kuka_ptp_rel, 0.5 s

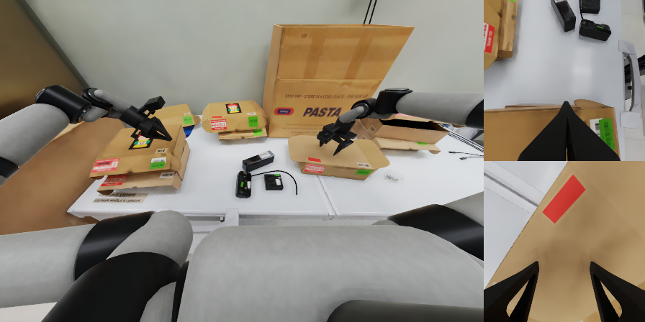R joints 39 132 55 -103 29 -17 -75, 509 -314 104, -3 4 -100, 87 50 0, 65. L joints 34 100 63 -108 51 11 -90, 461 325 196, 7 -63 -77, -100 -9 -1, 0. Torso joints 638. Base. Camera 63 60 488, 70 0 -72, 0 -100 0

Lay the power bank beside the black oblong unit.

R: PTP_REL {A1 0.03, A2 0.05, A3 -0.01, A4 0.01, A5 0.02, A6 -0.04, A7 0.00}
R: GRIP(66.0)
L: PTP_REL {A1 0.02, A2 0.00, A3 -0.04, A4 0.08, A5 0.02, A6 0.00, A7 0.06}
SET_base({forward -0.3, left 24.3, turn_left 0.00})
